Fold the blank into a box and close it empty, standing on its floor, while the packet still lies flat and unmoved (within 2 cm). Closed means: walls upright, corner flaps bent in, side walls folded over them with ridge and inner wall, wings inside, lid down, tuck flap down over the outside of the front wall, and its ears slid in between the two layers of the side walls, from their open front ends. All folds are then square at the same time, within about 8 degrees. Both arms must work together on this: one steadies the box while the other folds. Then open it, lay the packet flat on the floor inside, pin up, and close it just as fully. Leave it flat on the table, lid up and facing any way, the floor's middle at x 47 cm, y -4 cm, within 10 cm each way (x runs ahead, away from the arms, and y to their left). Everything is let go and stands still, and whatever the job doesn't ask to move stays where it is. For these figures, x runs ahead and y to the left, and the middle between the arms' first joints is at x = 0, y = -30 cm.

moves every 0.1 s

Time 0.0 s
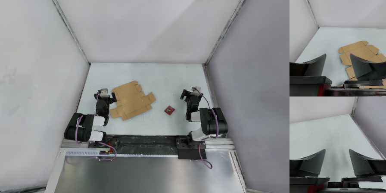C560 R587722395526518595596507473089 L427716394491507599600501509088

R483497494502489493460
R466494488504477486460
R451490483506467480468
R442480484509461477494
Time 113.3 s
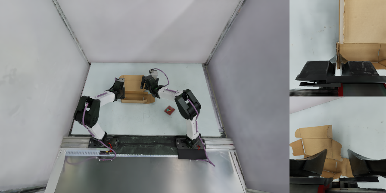C560 R502723418484553583596529500078 L451738400502577564600500496008

R498496503503489528485
R499498502502489530500
R498493505504489531500
R494488505505488532500
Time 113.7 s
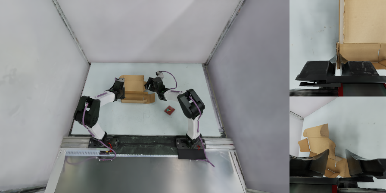C560 R506727418465547581584553506063 L451738400502577564600500496008

R490485503505489525500
R485485502505492517491
R481489501503494510491
R484496500502496506493
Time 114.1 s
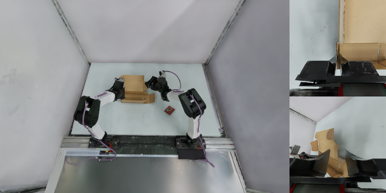C560 R505722419455537581575566512054 L451738400502577564600500496008

R485501499500497503500
R484503499500497502500
R484504499500497501500
R487504501
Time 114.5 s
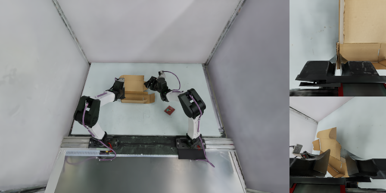C560 R503722418453536581573567513054 L451738400502577564600500496008

R490504503
R492504504
R491504504
R492504504
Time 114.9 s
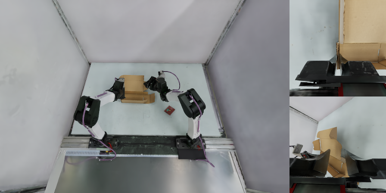C560 R502721418452535581573567514054 L451738400502577564600500496008

R492504503
R494505501
R497504500
hold
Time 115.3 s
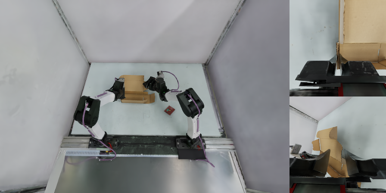C560 R501723419452536580573567514054 L451738400502577564600500496008

hold
hold
hold
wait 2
R501500500500500500494
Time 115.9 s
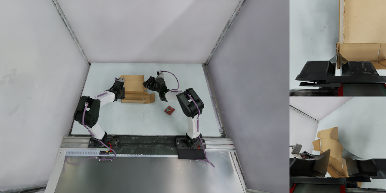C560 R500722419451535580572567514054 L451738400502577564600500496008

R501500500499500500494
R501500500500500500488
R501500500500500500488
R501501500500500500488
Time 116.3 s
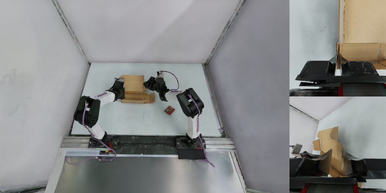C560 R500722419451535580572568515040 L451738400502577564600500496008

R501501500500500500488
R500501500500500500488
R500501500500500500488
R500501500500500500488
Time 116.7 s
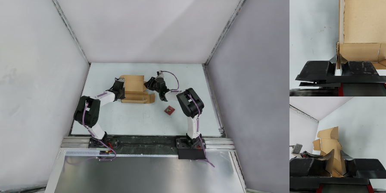C560 R500722419451535580572568515021 L451738400502577564600500496008

R501500500500500500488
R500501500499500500490
R500501500499500500492
R500501499499500500494
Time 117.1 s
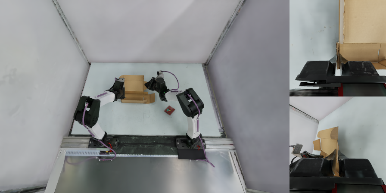C560 R500722419451535580572568515005 L451738400502577564600500496008

R500501500500500500495
hold
hold
hold
R500501500500500499504
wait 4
R498499499499505488500
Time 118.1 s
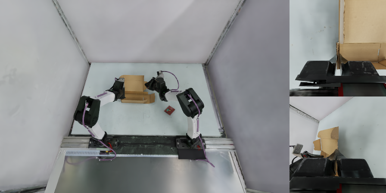C560 R500722419451535580572568514002 L452738400502577564600500496008

R495497499499509476500
R494496498498512466500
R495497495498514460500
R498498494497516458500 L502500499
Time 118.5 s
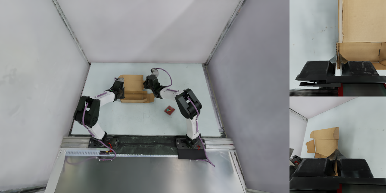C560 R496720420470547583590544507002 L450738400501576565600501497008

R499501494497517458500 L503500499
R500504495497517458500 L503500499
R501505493497517458500 L504500498
R505504493497513469500 L505500498
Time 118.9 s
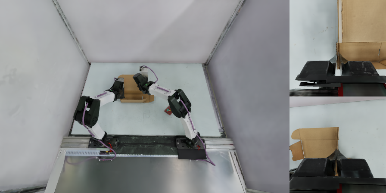C560 R492719420501554584600506495002 L450738400500576565600502498008

R510503491498510481500 L505500498
R512503491499506491500 L504500498
R511502492499505495500 L503500499
R509502493499504496500
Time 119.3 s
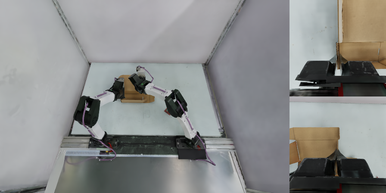C560 R492719420509553584600496491002 L451738400502577564600500496008

R509502494499504497500
R507502495499503497500
R505502495
R504502496 L497500500
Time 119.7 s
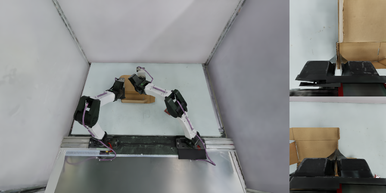C560 R493719419513553584599494489002 L452738399503577564600500495008

R503502497 L497500500
R502501498 L496500500
R502501498 L496500500
R502501498 L497500500
R502501498 L497500500
R502501498 L497500500
R502501498 L497500500
R502501499 L497500500
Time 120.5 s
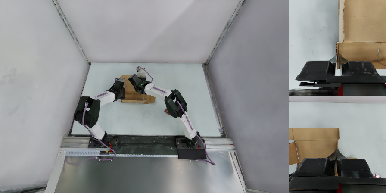C560 R494719419513553584599494488002 L452738399503577564600500495008

R501501499 L497500500
R501501499 L498500500
R501501499 L498500500
L498500500
L498500500
L498500500
L498500500
L498500500
R501501500500499500530 L498500500
R500501499500499500530 L498500500
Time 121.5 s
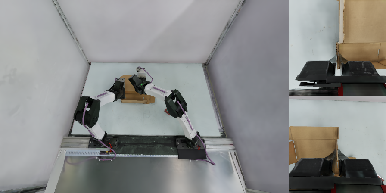C560 R495721417514555582599491489019 L452738400503577564600500495008

R499499501500500501523
R493489506504500504500
R491485509505500506500
R490485509505500506500
